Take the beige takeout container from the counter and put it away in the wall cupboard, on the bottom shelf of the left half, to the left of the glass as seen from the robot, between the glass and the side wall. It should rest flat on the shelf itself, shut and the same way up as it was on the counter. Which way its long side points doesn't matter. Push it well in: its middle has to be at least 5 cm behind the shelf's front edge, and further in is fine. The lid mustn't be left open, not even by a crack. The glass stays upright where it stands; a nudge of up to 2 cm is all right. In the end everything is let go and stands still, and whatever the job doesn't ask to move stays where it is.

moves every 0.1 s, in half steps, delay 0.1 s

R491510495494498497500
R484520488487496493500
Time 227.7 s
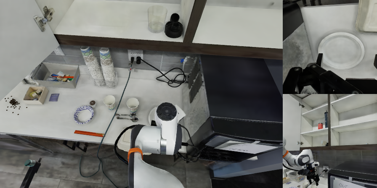C557 R533701321515597519403511521088e502593202

R466540474471490484500
R455556464458486478500
R446566455452482467500
R444570454447480460500
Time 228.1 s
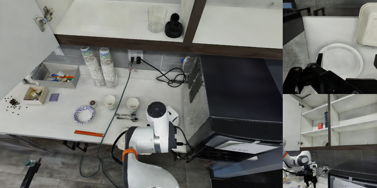C557 R527709314523597504403522511088e501593206

R446568455453478451500
R447564457457474447500
R452558461465470443500
R453554462471468440500
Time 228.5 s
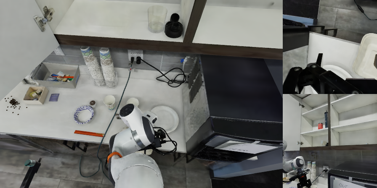C557 R519719305548587487412546489088e499593216

R455550466479464440500
R454548471488460440500
R451546479496454442500
R451546482503452446500
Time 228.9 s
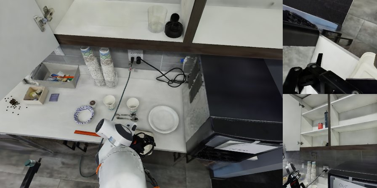C557 R511726299574567493435568467088e497595228

R448548485511446453500
R446550488515444457500
R443550494523440464500
R439552495526438469500
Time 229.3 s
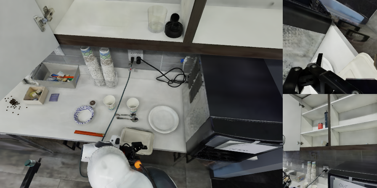C557 R504733297585548520463582457088e492599240

R433554498527434479500
R429558500529434486500
R428556501530434495500
R428556501527438500500
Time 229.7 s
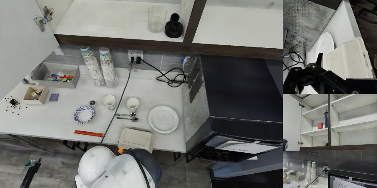C557 R493741296576536554486590459088e486605250

R435550500523446505500
R443544499520454508500
R458532502514466508500
R470522503512474508500
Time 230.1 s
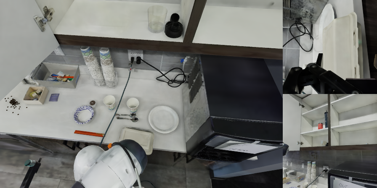C557 R484749296558532575493593465088e479611256

R485512505509484505500
R495504506509492502500
R500498506506496500500
R500498506
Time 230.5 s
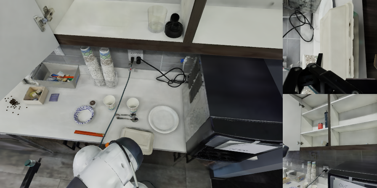C557 R482750296553532579493594467088e477613258

R499498504
R500498506
R499498504
hold
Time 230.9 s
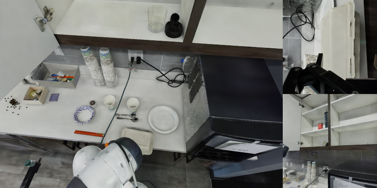C557 R482750296553531579494594468088e477614258

hold
hold
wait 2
R515510525
R527516544500502500500
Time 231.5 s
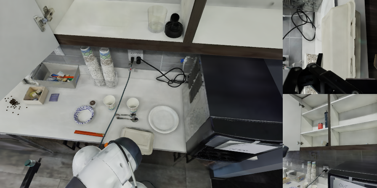C557 R482750297552530580494595468088e477614259

R533522555
R533524550499506501500
R528526540497506503500
R524524533494506503500
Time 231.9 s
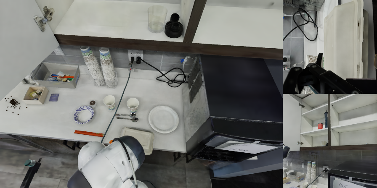C557 R487751305552528581495595471088e478616261

R521524527494504503500
R518522522494504503500
R515520519493504505500
R513520518493504505500
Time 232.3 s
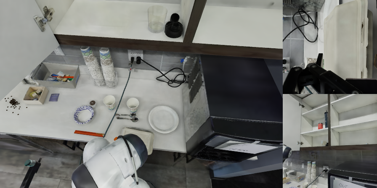C557 R489753308552527581495596471088e480617264

R512518517493504505500
R513518515493504505500
R510518512492504503500
R509516508493504502500
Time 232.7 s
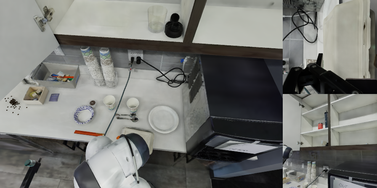C557 R491754311552528581494596471088e480618265

R506514505493504502500
R503514503493502502500
R503512503493502502500
R504512501493502502500
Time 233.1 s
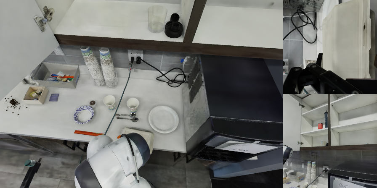C557 R491754311552528580494595471088e481618265

R504510501493504502500
R504508501494502503500
R501506501
hold
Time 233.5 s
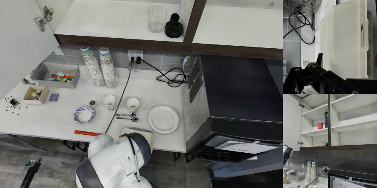C557 R492756311553530579492595469088e482618266

hold
R496496499
R496496499
R497496500
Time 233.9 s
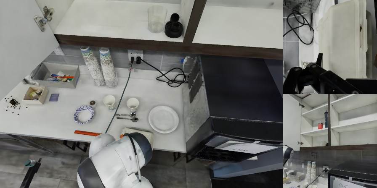C557 R491756311553531579492594468088e482618266

R500496500
R500496500
R500496500
R500496500
R501496501
R503496500
R503496500
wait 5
R501500499499500499460
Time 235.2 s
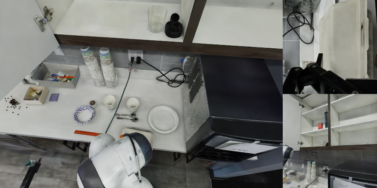C557 R491756311553531579492595468088e482618266

R501500499499500499460
R500500500500500500460
R500500500500502500460
R499500499500502500460
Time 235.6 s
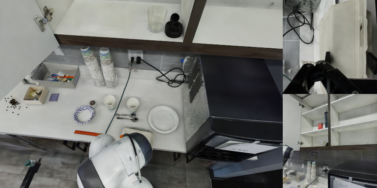C557 R491756311553531579493595468061e482618266

R499500499500502500460
R499500499500502500460
R499500499500502500460
R500484500
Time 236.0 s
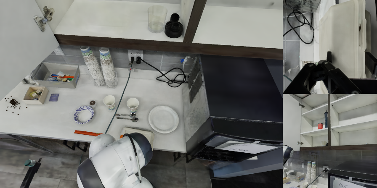C557 R491756311553531579493595468060e482617265

R499468501
R498430511
R499394518
R503354538500496500490
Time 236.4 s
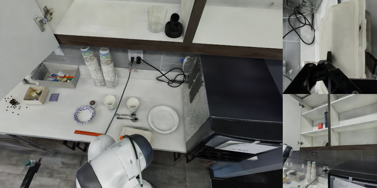C557 R490751313554531578492594468060e485612258

R504326552501492499490
R507308566503490500490
R507302569504488498490
R507302566504486498490
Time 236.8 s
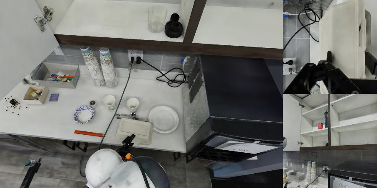C557 R489728323551532580493594467060e492599236

R508306562503486497490
R511308553501488499490
R510310545501490499490
R506308538503492500490
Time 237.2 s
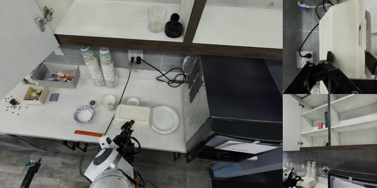C557 R489700333546531583495594467060e497594208

R503308532
R500308524
R498310520
R495312514
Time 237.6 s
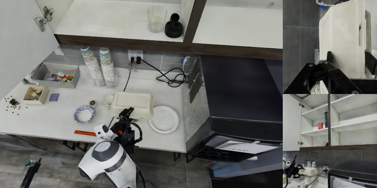C557 R489672337544530584496595468060e501596188

R491314513
R485318511
R479320511
R472324512
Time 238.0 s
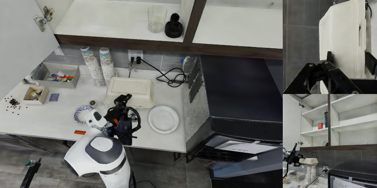C557 R487642337544529585496595470060e503600177

R471328514
R465332520496502499490
R461336524493504499490
R453340536493504499490
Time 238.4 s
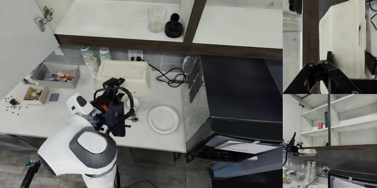C557 R481611336542527587497596471060e505601176

R447344549492504500490
R437354578492506500490
R433364602490506502490
R434396643490506502490
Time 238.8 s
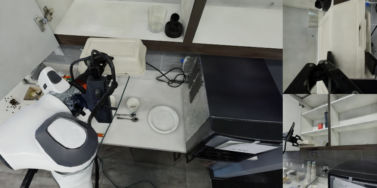C557 R473588339542526587498596472060e504598184

R439422678489506503490
R453464710489506503490
R468490729492508503490
R483514737493508502490
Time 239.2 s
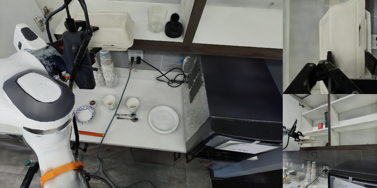C557 R464577359541528587498595470060e499594206

R492530735493508502490
R499538717494508503490
R505542698496508502490
R510540667496508502490
